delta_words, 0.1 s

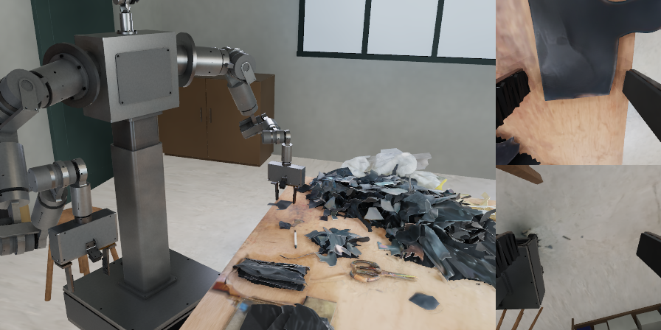R -413 700 1060, -2 100 -2, -64 -3 -77, 96. L 172 892 1988, 0 100 0, -88 0 47, 77. Base. Camera 910, 0 34 94, 100 0 0

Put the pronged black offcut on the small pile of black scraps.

R right 0 L left 1 down 4 tipaway 0 open 1 B500500500
